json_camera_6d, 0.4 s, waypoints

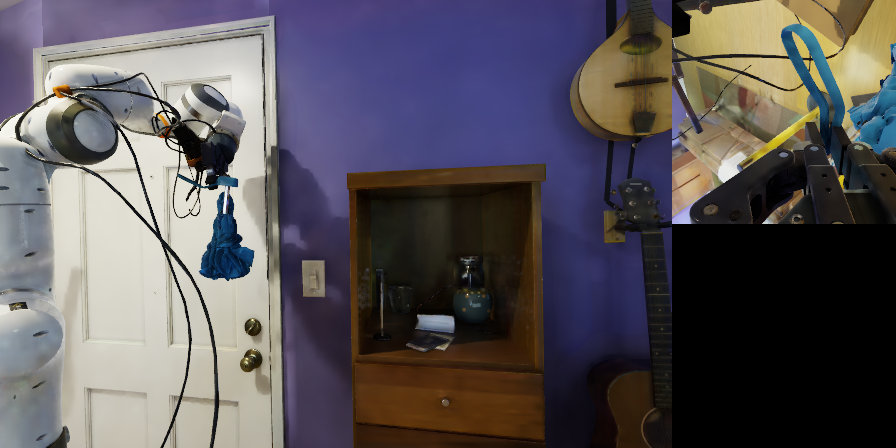R -297 -99 783, 9 72 -69, 17 67 72, 13. Camera -97, -2 -100 -1
{"arm": {"position": [-0.297, -0.099, 0.783], "rotation": [-0.982, 0.182, 0.058, 0.167, 0.672, 0.722], "gripper": 0.013}}

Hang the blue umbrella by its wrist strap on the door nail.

{"arm": {"position": [-0.312, -0.037, 0.780], "rotation": [-0.952, 0.195, 0.237, 0.306, 0.676, 0.670], "gripper": 0.000}}
